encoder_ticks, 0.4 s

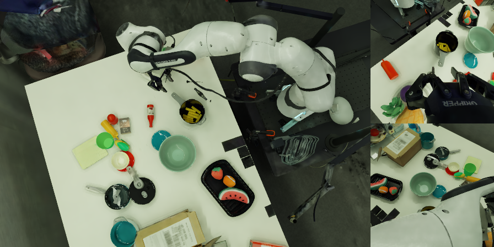R joints -26 42 -6 -76 18 86 9, 543 -237 133, -32 48 -82, 72 68 12, 56. Camera 621 225 1452, -7 -20 -98, -95 33 0
1754,2525,1976,1185,2255,3028,2150,56

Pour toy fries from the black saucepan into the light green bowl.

1762,2493,1970,1080,2340,3004,2327,48
